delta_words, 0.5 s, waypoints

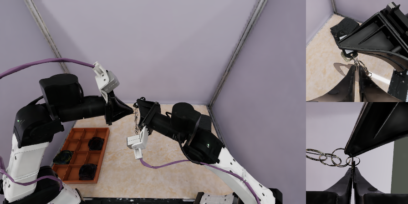R -45 331 319, -86 3 50, -14 -97 -18, 4. L -73 331 291, 88 21 42, 43 -1 -90, 4. Camera 857, 1 71 70, 100 -2 0

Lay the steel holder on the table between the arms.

R left 6 down 3 away 6 ccw 7 close 4 L right 1 down 2 away 1 tipaway 0 close 4
